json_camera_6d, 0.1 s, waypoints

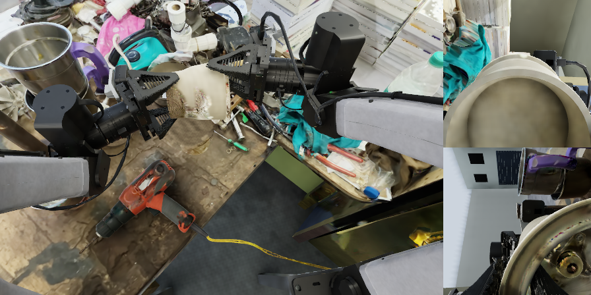R -10 -137 442, -99 -13 11, 4 44 89, 23. L -88 -99 477, 84 -47 28, 4 -45 -89, 91. Camera 633, 4 -43 -90
{"right": {"position": [-0.010, -0.137, 0.442], "rotation": [0.168, -0.886, 0.433, 0.040, 0.445, 0.895], "gripper": 0.023}, "left": {"position": [-0.088, -0.099, 0.477], "rotation": [-0.546, -0.755, 0.362, 0.037, -0.454, -0.890], "gripper": 0.091}}

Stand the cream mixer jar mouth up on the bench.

{"right": {"position": [-0.011, -0.137, 0.444], "rotation": [0.166, -0.886, 0.432, 0.040, 0.444, 0.895], "gripper": 0.000}, "left": {"position": [-0.088, -0.100, 0.476], "rotation": [-0.552, -0.754, 0.357, 0.039, -0.451, -0.892], "gripper": 0.050}}
